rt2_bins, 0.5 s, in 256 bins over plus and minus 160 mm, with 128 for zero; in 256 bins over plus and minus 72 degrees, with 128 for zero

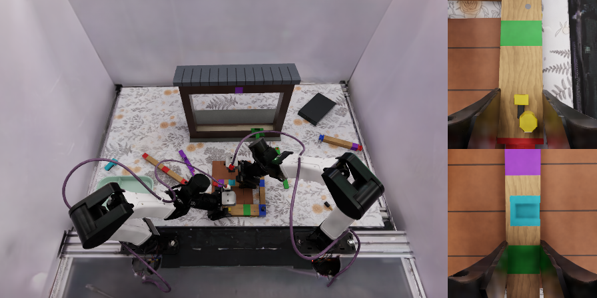R 221 -20 31, 0 71 -70, 100 0 -1, 30. L 116 21 29, 0 -86 -50, -100 0 -1, 40. Camera -179 23 949, 51 2 -86, 0 -100 -2

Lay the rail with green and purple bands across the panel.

0 127 120 127 128 128 128 255 128 128 128 128 128 128 255
